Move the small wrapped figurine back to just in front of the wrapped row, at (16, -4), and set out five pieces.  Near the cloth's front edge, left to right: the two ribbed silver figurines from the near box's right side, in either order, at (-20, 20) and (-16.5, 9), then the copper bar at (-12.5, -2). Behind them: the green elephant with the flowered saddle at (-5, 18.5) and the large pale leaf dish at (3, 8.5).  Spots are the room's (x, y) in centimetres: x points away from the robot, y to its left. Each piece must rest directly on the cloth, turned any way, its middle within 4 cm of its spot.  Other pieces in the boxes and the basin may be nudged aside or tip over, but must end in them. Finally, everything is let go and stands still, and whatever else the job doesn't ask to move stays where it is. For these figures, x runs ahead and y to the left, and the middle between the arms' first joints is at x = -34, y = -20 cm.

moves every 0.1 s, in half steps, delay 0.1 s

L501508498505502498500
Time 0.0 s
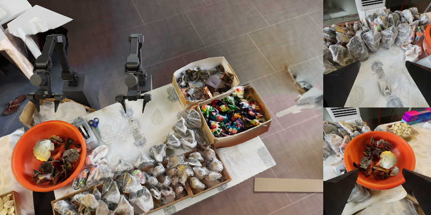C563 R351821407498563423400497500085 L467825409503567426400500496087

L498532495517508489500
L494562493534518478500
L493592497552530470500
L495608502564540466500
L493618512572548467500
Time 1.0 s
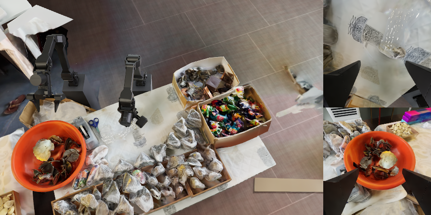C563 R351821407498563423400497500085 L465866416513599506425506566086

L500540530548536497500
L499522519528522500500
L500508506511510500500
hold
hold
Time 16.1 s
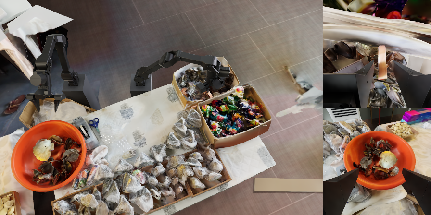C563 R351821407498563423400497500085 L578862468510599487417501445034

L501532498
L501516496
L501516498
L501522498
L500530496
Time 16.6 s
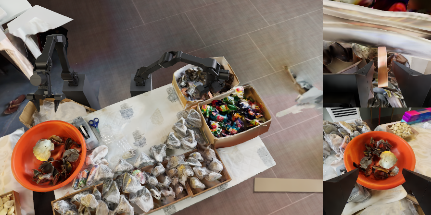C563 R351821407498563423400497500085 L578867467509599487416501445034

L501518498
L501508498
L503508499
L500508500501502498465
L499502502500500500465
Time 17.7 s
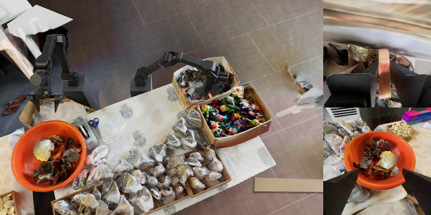C563 R351821407498563423400497500085 L578871467509599487416501445017

L499470502
L499472502
L497470501
L495472502
L494470504
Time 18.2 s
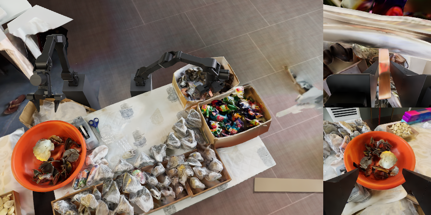C563 R351821407498563423400497500085 L577865467509599487416501445017

L495470502
L499482504
L499494502
hold
hold
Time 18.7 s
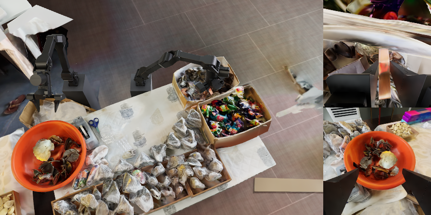C563 R351821407498563423400497500085 L577860467509599488416501445017

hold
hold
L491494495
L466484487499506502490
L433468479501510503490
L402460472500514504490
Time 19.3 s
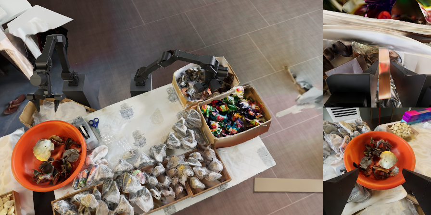C563 R351821407498563423400497500085 L573858466509599487415501447017

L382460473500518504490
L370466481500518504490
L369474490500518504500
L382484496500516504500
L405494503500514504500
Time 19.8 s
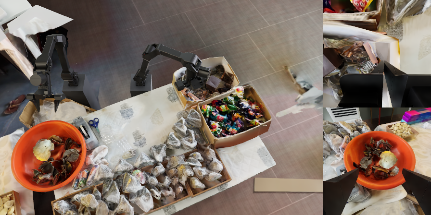C563 R351821407498563423400497500085 L543848461504599486408498460000

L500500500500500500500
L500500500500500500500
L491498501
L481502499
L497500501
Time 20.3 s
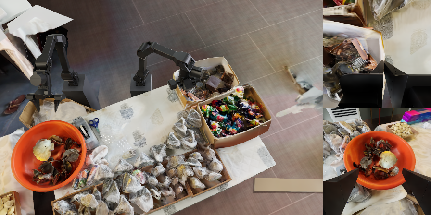C563 R351821407498563423400497500085 L536848461502599486407497464000

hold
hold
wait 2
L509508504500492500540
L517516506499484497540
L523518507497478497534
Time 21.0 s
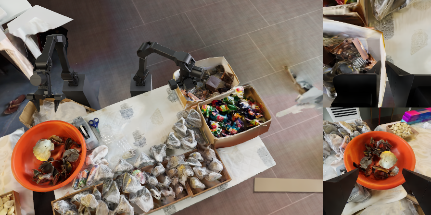C563 R351821407498563423400497500085 L537848461503599486408497461019

L518514504499484497512
L517510506499484497500
L519514507499482497500
L519516505499482497500
L518514504499484497500
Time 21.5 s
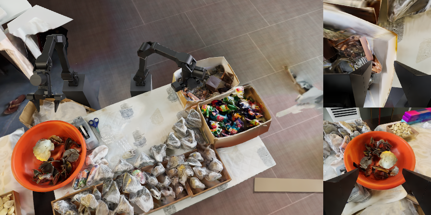C563 R351821407498563423400497500085 L541852462508599485415499447042

L515514506499486497500
L515512506498486499500
L515510506499488497500
L514510503499490497500
L511510504501490498500
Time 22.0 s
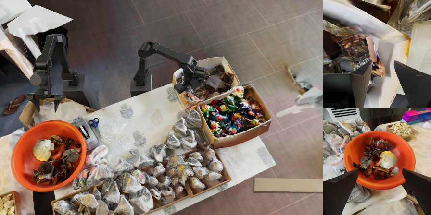C563 R351821407498563423400497500085 L545855463511598485422500438042

L509508504500490500500
L507506503500492500500
L507506503498494499500
L507504503499494497500
L507506503501494498500
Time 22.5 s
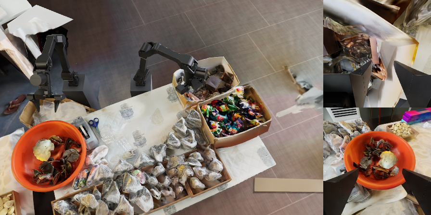C563 R351821407498563423400497500085 L547857464513598486426500433042

L507506503500492500500
L507504503498492499500
L506506500498494499500
L507506503501494498500
L507506503501494498500
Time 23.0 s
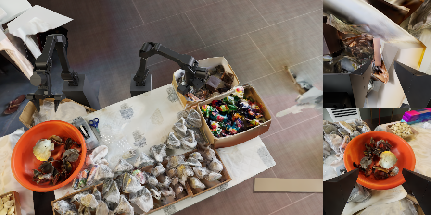C563 R351821407498563423400497500085 L549859465515598486430500428042

L507506503501492498500
L507506503498494499500
L507504503498494499500
L504504501
hold
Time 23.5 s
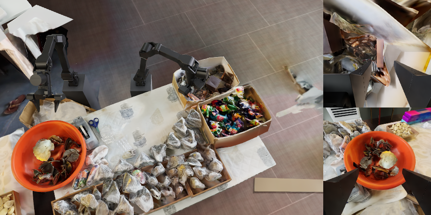C563 R351821407498563423400497500085 L551860465516598487434501425042

hold
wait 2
L499512502501500509486
L497522503503500516486
L499526504504502518500
L499518502501502513500
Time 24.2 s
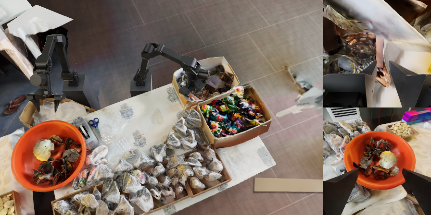C563 R351821407498563423400497500085 L550863466509599488435497424027

L499516502502500511500
L499516502501500513500
L499518502501500513500
L499518502502500511500
L499516502502500511500
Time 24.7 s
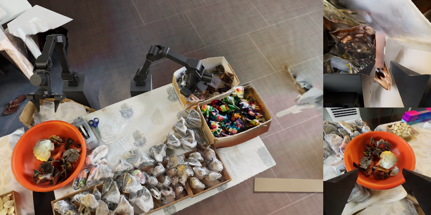C563 R351821407498563423400497500085 L550868466498599490435491424028

L500510500502502507500
L500506500
L500508500
L500512500
L500510500
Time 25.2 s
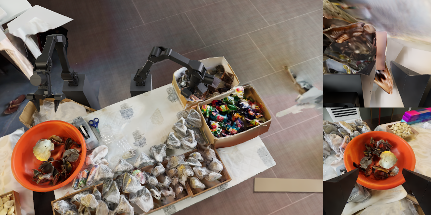C563 R351821407498563423400497500085 L550870466494599491435489425028

L502508501
L500510500
L500510500
L500508500
L500508500
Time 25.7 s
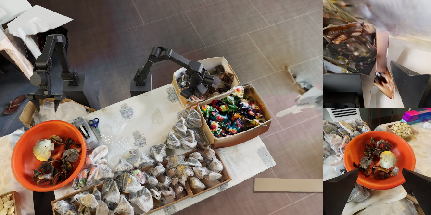C563 R351821407498563423400497500085 L550873466494599491435489425028

L500508500
L500508500
L500508500
L500510500
L500508500
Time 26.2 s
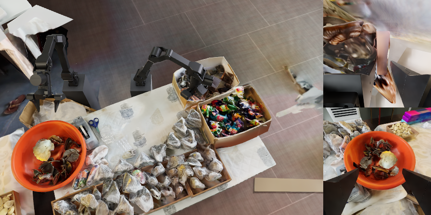C563 R351821407498563423400497500085 L550874466494599491435489425028

L500508500
L498506499500500500472
L498504499499500502472
L498502499499500502483
L501502498500500500484
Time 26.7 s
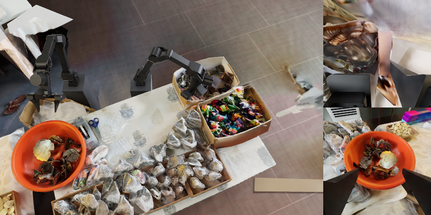C563 R351821407498563423400497500085 L550875467494599491435489425017

L501500498498500499484
hold
hold
hold
hold
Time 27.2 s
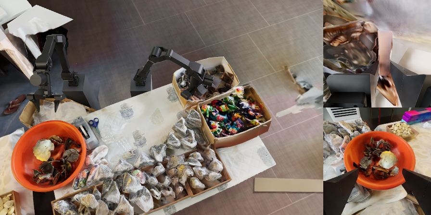C563 R351821407498563423400497500085 L550876467494599491435489425017

hold
hold
L500488500
L500476500
L500468500
L501474503
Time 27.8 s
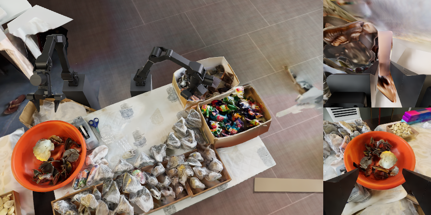C563 R351821407498563423400497500085 L550873466493599490435488425016

L499476504
L499472504
L498466506
L498468506
L498470506
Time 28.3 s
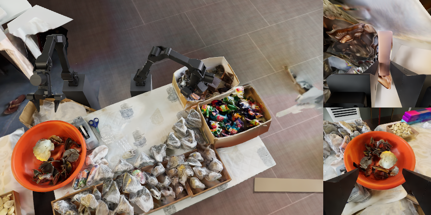C563 R351821407498563423400497500085 L549867467493599490435488425016

L499468504
L498466506
L498468506
L499482504
L499492502
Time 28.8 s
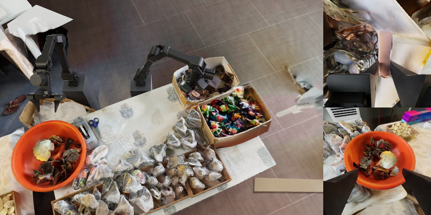C563 R351821407498563423400497500085 L549860467493599490435488425016

hold
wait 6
L489482494507514492490
L461448479519546477490
L438418471528570466490
L445428477523562468490
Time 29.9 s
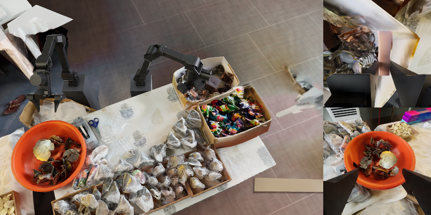C563 R351821407498563423400497500085 L544853465502600498421501439016

L473466492510530485490
L495494502503506497490
hold
hold
hold
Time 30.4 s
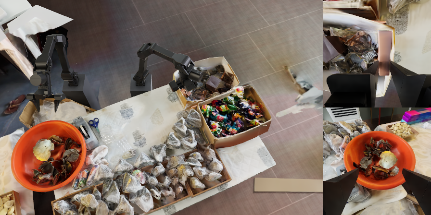C563 R351821407498563423400497500085 L539846463513599504411513457016

L496504492500504500490
L483510477499512502490
L461520456500524504490
L440528437500536504490
L419538427500548506490
L399546422500556506490
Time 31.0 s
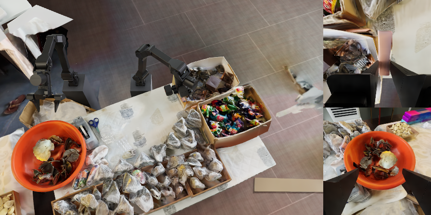C563 R351821407498563423400497500085 L530850454511599502404511474016

L379552423500562506490
L364556434502566507490
L354560450503570510490
L349560469503572510490
L348562490504572508490
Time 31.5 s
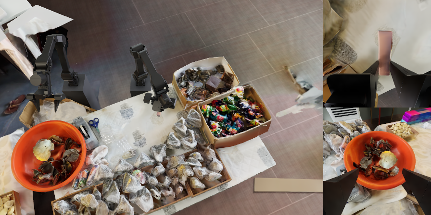C563 R351821407498563423400497500085 L498864438504600499405504530016

L355560510504570508490
L369556526504566508490
L389550535504558506490
L409544538503550503490
L428536539503542503490
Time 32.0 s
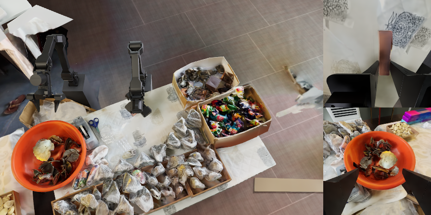C563 R351821407498563423400497500085 L466877442498600502435497576016

L449526532503532503490
L471514519501518503490
L491506507499508502490
hold
hold
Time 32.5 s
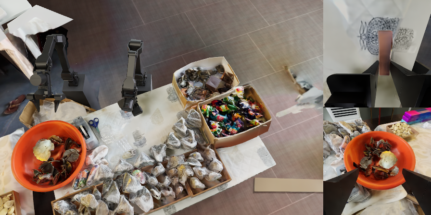C563 R351821407498563423400497500085 L457882447496600504451495587016

hold
hold
L498510499
L498520499
L500520500
L500514500
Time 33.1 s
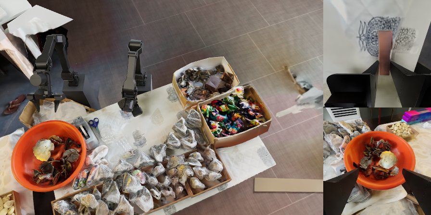C563 R351821407498563423400497500085 L457884447496600503452495588016

L500506500500500500522
L500502500500500500522
L499500502501500498520
hold
hold
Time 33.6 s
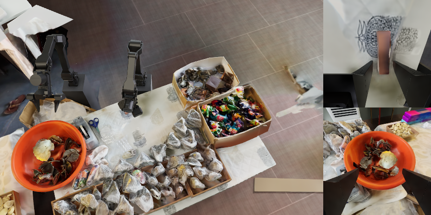C563 R351821407498563423400497500085 L457885447496600503452495587038

hold
L502490501
L502476501
L500470500
L501474498
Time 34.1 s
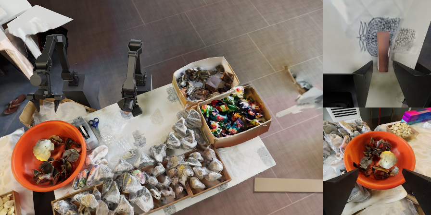C563 R351821407498563423400497500085 L457882447496600504451495587038

L501474498
L501472498
L500470500
L502476501
L500482500500500500493
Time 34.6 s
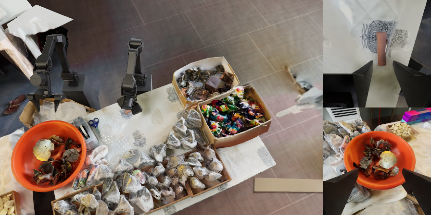C563 R351821407498563423400497500085 L457876447496600504451495587038

L500486500500500500493
L500490500
L500496500
hold
hold
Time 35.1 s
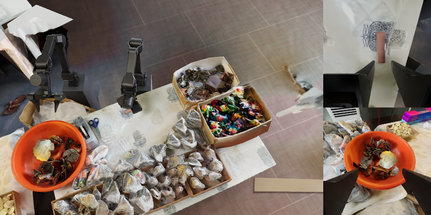C563 R351821407498563423400497500085 L457873447496600504451495587031

L506498496500494500500
L517492483496482499500
L535484470490464498500
L555476461486444497500
L575468453482430496500
L590462453480418497500
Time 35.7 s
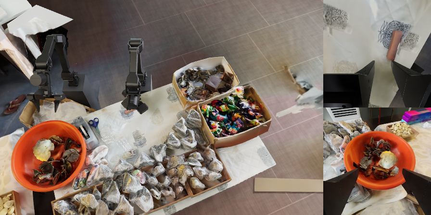C563 R351821407498563423400497500085 L465870441498600496428502570031

L606456456477412498500
L617452467475408497500
L624448478474406496500
L625448491474408496500
L618448504475414497500
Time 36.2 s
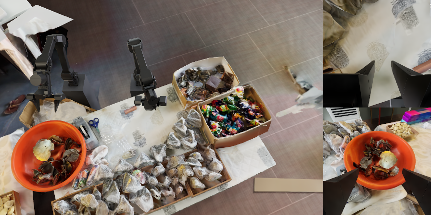C563 R351821407498563423400497500085 L493859433512597478401512497031

L607452512477424498500
L590460517479438499500
L566470516484454498500
L539482510490472498500
L516494504496488499500
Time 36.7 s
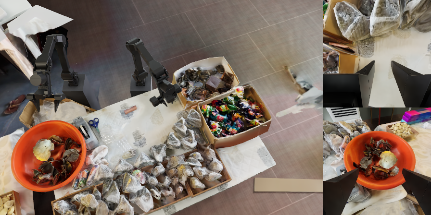C563 R351821407498563423400497500085 L515849435528592473418509444031

L504498501
hold
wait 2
L503498497500502500500
L514492490502506501500
L533488485503512499500
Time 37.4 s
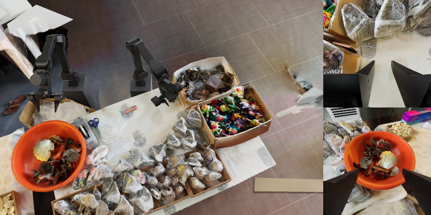C563 R351821407498563423400497500085 L517848435530592473419509442031

L551482477504518500500
L566480473505524498500
L581482473503528497500
L593486475504530495500
L602490478504532495500
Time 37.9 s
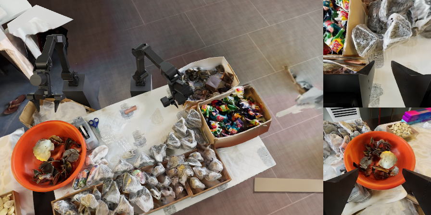C563 R351821407498563423400497500085 L533844430526592471410512458031

L607496487503532493500
L608502496501532492500
L604506503501532492500
L597510509501528492500
L586514515498524493500
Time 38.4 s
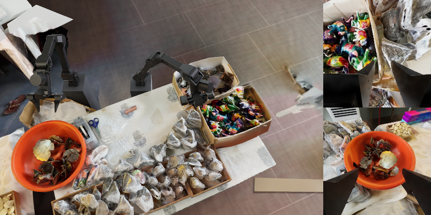C563 R351821407498563423400497500085 L560844428522591466403518485031

L571514516498520493500
L550514514500516494500
L531510509501510496500
L510506502
hold
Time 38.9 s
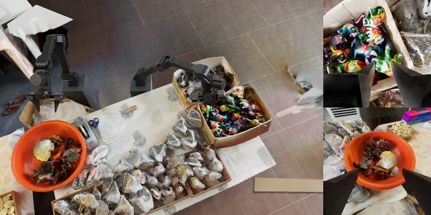C563 R351821407498563423400497500085 L573847432521590463402522498031

hold
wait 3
L498506489
L495510479
L493512474499500502500
L495508485
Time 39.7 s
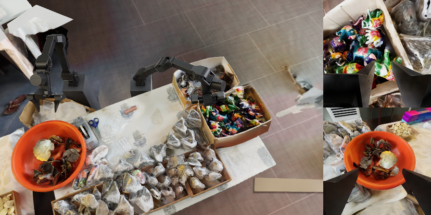C563 R351821407498563423400497500085 L572848429521590462402521498031

L500514489501500503500
L504522491501500503500
L500528487502500505500
L502520490
L504518491
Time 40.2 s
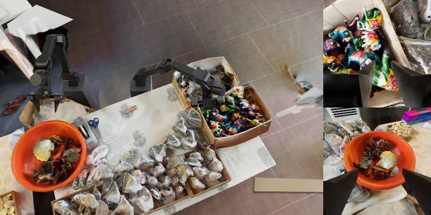C563 R351821407498563423400497500085 L572853426518591463402519498031

L502522490503500503500
L502530488504500506500
L502518490
L502510494
L501508496
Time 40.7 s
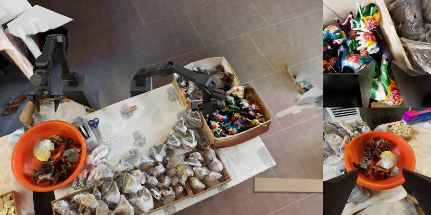C563 R351821407498563423400497500085 L572858423515592465401516499031

L501508498500498500469
L500504500500498500469
L501500503500500500484
L502500501500500500489
L500498500500500500489
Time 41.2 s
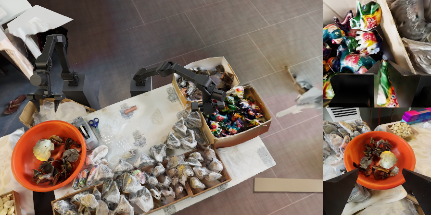C563 R351821407498563423400497500085 L572859423515592465401516498012

L500498500501500498489
L500486500499500497490
L500476500496500494490
L503474499496500494490
L499474497496500494490
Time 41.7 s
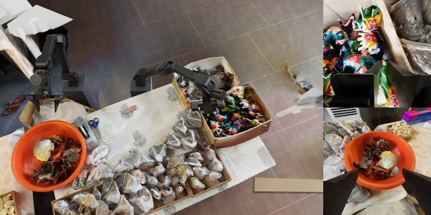C563 R351821407498563423400497500085 L573856423518591464402518498012

L499472497496500494490
L500476500
L501472498496500494490
L500470496495500492490
L500476496494500493490
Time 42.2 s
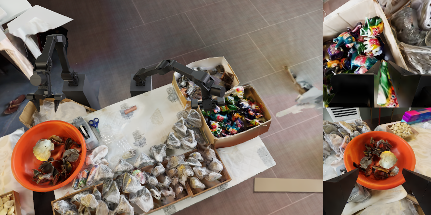C563 R351821407498563423400497500085 L573850422522589461403522497012

L500472496494500493490
L500470496494500493490
L500472496494500493490
L499486497
hold
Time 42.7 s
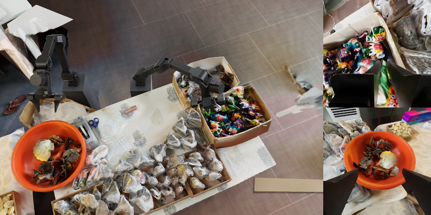C563 R351821407498563423400497500085 L573844421527586456404528496012

hold
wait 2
L496496499
L488488504499492502490
L472478507496486505490
L457470512491480507490
